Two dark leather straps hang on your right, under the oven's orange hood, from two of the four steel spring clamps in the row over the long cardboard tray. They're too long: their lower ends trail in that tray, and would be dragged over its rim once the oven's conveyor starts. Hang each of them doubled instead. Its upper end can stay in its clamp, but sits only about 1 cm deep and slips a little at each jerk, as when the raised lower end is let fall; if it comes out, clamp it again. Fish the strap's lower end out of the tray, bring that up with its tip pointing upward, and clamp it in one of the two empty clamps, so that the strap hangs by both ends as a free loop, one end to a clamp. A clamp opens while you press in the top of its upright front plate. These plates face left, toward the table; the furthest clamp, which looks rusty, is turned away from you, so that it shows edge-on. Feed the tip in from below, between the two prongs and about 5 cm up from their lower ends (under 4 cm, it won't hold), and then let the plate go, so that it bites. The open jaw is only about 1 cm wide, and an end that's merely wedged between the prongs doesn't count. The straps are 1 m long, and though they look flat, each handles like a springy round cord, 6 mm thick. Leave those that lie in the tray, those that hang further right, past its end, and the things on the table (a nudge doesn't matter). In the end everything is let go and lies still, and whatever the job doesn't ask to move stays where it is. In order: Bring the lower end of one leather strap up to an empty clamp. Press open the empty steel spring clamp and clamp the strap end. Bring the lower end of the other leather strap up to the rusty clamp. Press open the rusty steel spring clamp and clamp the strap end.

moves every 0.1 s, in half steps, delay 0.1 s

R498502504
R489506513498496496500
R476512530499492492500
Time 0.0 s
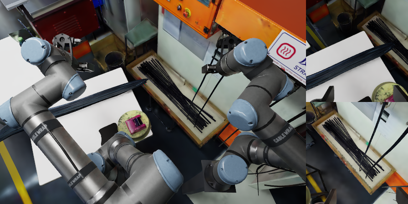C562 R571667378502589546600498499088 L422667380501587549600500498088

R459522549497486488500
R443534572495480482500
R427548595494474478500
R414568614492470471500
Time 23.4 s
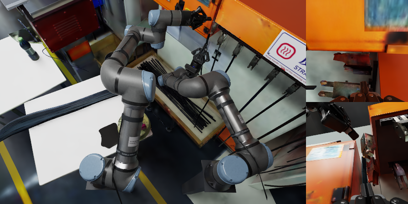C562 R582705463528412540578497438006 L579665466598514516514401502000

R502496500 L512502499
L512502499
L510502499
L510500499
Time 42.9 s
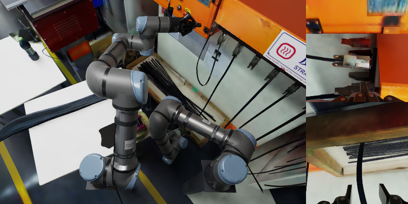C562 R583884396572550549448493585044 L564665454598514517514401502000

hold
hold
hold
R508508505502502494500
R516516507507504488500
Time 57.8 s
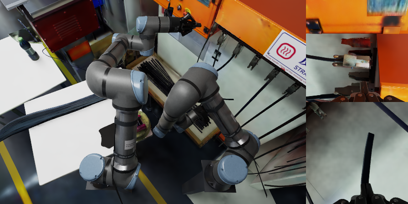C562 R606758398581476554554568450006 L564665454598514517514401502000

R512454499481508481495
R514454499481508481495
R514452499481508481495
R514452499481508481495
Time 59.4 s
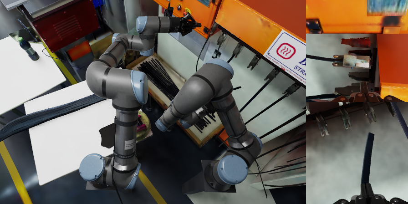C562 R613735397579468552561529426006 L564665454598514517514401502000

R514460499481510483495
R516458499479510481495
R516456499479510479495
R514462499483508483495
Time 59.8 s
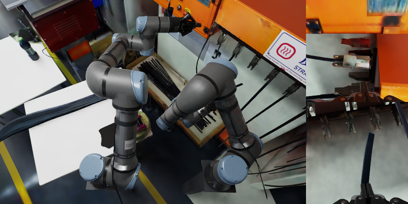C562 R614731397579467552560520422006 L564665454598514517514401502000

R514462497483508483495
R516462497481510483495
R516458497479510481495
R518456499477512478495
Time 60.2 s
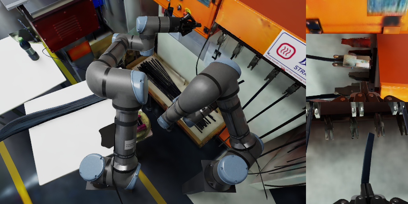C562 R616727397578465552558509419006 L564665454598514517514401502000

R518456499477512478495
R518454499477512478495
R518458499479510481495
R516464499481510483495
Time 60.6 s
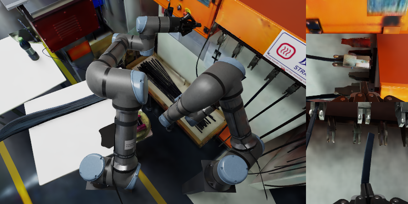C562 R618721396577463552554495416006 L564665454598514517514401502000

R514468499483508483495
R510478499487506487495
R506484500491504491495
R504492500494502496495
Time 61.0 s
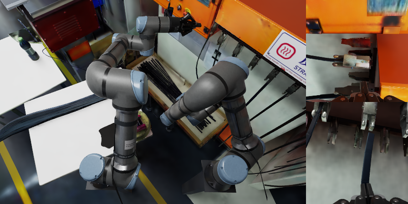C562 R620717396576462552551487415006 L564665454598514517514401502000

R502496500
hold
hold
hold
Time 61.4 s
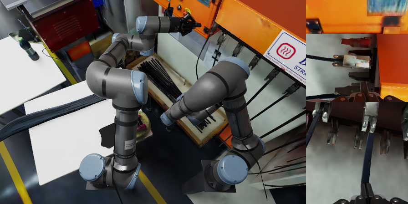C562 R620716396576461552551485415006 L564665454598514516514401502000

hold
L528500476500504502500
L596504412500510502500
L683506320500518502500
L670506331500518502500
L719506256500522500500
L665504309500518500500
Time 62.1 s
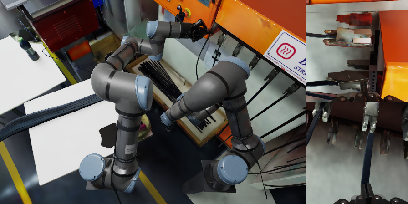C562 R620716396576462552550485415006 L580666439598515511515401502000

L689504250500520500500
L637502307500516500500
L643500277500518498500
L618500302500516498500
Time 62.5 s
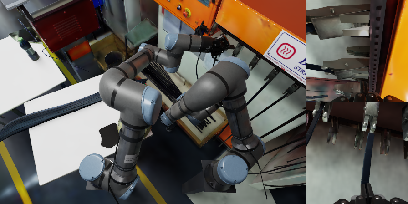C562 R620716396576462552550485415006 L601666413599515503515401500000

L584500349500512498500
L553498399500508498500
L528498444
L514500473
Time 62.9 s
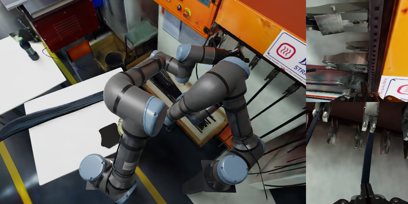C562 R620717396576462552550485415006 L613666393599514498514401499000

L507500486
L503500492
hold
hold
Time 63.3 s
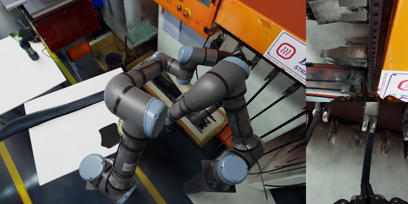C562 R620717396576462552550485415006 L614666391599514497514401499000

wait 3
R502498500500500498495 L507502509
R504496500500500496495 L515502515
R506494502498500494495 L523504520
R508494503498500494495 L527506522
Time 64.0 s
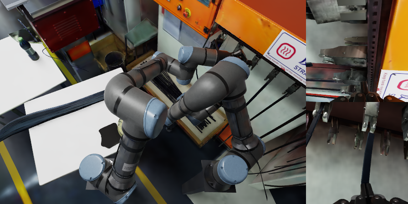C562 R620716396576461552550484415006 L615666391599514497514401499000

R508494503498500494495 L527508522
R506496502 L523506518
R506496500498500496495 L521506515
R506494500498500494495 L519506515
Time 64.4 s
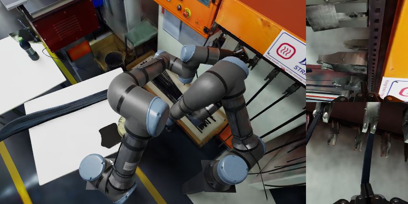C562 R621716397575459552550483415006 L617666393599514497514401499000

R508494501 L519506515500498502500
R508494501498500494495 L519506513
R508494501 L517504513
R508496501498500494495 L515504511
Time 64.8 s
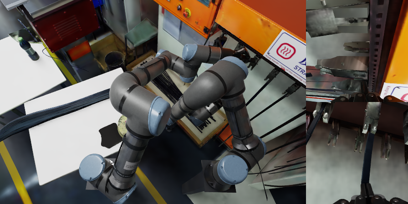C562 R622715397574458553550481415006 L619667395599514498514401499000

R508496503 L515504511
R508496503498500494495 L513504511
R508494503498500494495 L511504511
R506494502 L511504509
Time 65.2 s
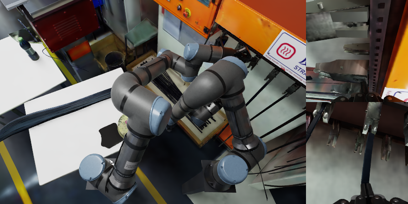C562 R623714397573457553549479415006 L621667396599514498514401499000

R506494500498500496495 L509504509
R506496500498500496495 L509504509
R506496500 L508504507
R504498500 L508504507
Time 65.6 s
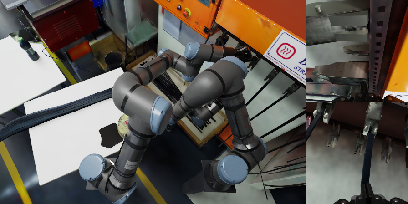C562 R623714397572455553549478416006 L622667397599514498514401499000

L508504507
L508504507
L510504507
L510504507
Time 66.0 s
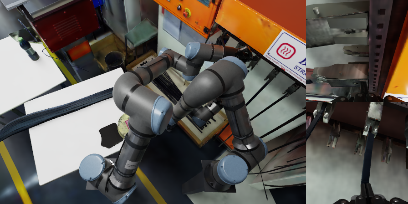C562 R624713397572455553549477416006 L623667398599514498514401499000

L510504507
L510504507
L507504509
L508504507
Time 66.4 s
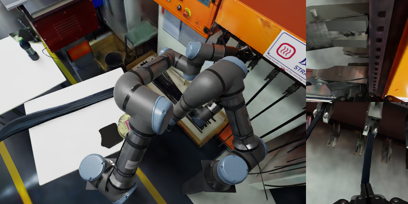C562 R624713397572455553549477416006 L624667398599514498514401499000

L506504506
L504504504
L504504504
L502504502
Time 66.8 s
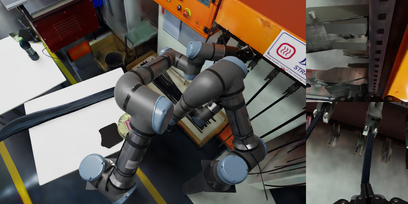C562 R624714397572455553549477416006 L624667399599514498514401499000

L502504502
L502504502
L500504502
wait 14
R504490502502500496495 L502498502
R506480504502500494495 L504498502
R508470507505500492495 L504498502
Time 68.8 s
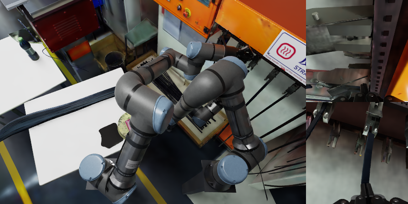C562 R624713397571455553549477416006 L624667399599515498515401500000

R510466507505500490495 L504498502
R509464509507500490495 L504500502
R509462509507500492495
R509462509507500492495
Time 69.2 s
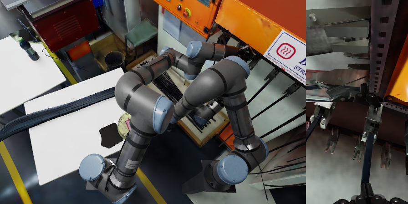C562 R625709398570451552548478415006 L624667399599515498514401499000

R508464507504500494495
R508464507504500494495
R508464507504500494495
R508464507504500494495
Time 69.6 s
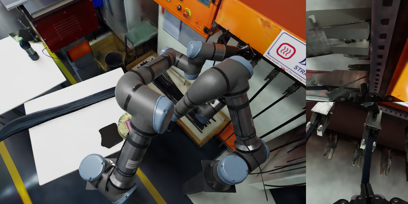C562 R626705399568448552548478415006 L625667400599515498514401499000

R508464507
R506472504
R504480502
R502488502
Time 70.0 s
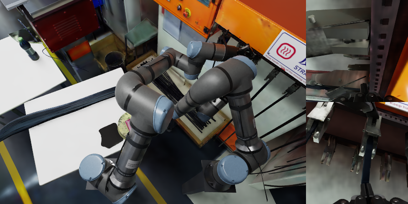C562 R627701400567446551547478415006 L625667399599514498514401499000

R500494500
L496502496
L493502491
L487502489
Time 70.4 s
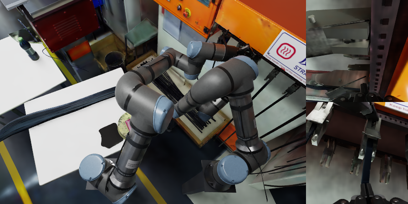C562 R627700400567446551547478414006 L625667399599514498514401499000

L483502485
L479498483
L479496483
L477496482
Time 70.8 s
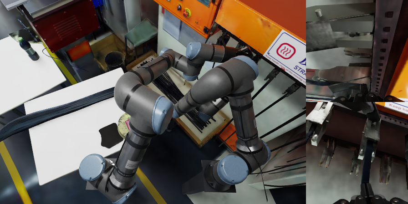C562 R627700400567446550547479414006 L623668398599515498515401500000

L481494485
L481494485
L483494485
L483494487
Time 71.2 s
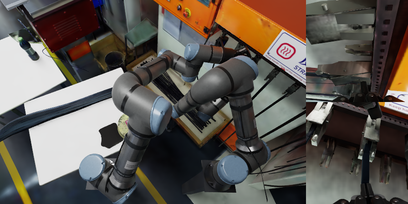C562 R627700400567446550547479414006 L621668396599515498515401500000

L485494487
L485494487
L485494487
L487494489
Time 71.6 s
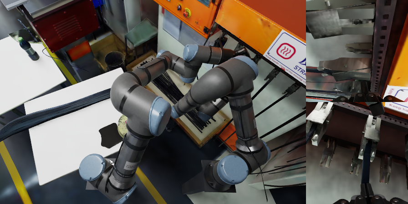C562 R626700400567446551547478414006 L620668395599515498515401500000

L489494489
L489494491
L491494491
L491494491
